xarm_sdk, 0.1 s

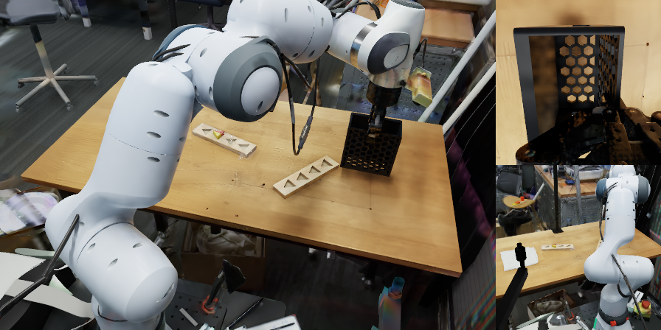R 596 -372 160, -2 0 -100, -100 0 2, 5. Camera -300 -320 805, 71 23 -66, 30 -95 1
arm.set_servo_cartesian([595.8, -371.6, 160.1, 178.8, 0.2, -90.2])
arm.set_gripper_position(47)

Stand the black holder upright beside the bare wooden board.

arm.set_servo_cartesian([607.5, -380.6, 134.0, 179.7, 0.4, -89.3])
arm.set_gripper_position(0)
